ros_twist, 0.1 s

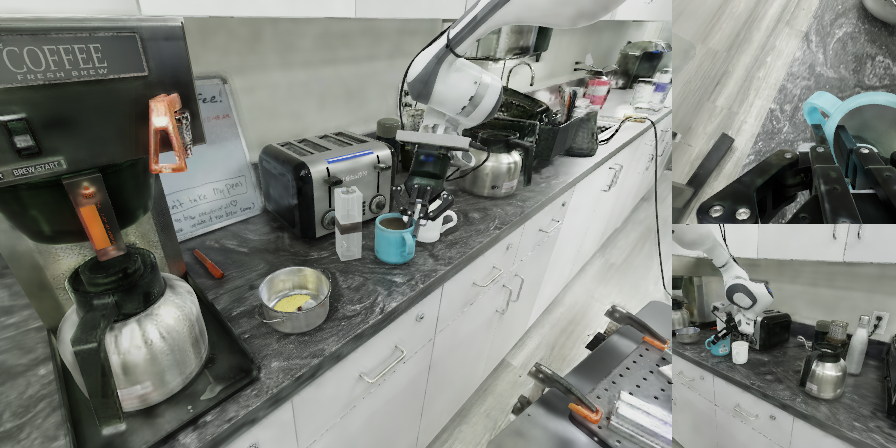R 482 193 77, -36 59 -72, 86 52 0, 13. Camera 49 631 428, 75 -45 -49, -52 -85 -2

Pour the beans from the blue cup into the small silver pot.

twist: {linear: {x: -0.002, y: 0.004, z: -0.002}, angular: {x: 0.00, y: 0.00, z: 0.00}}
gripper: {position: 0.000}
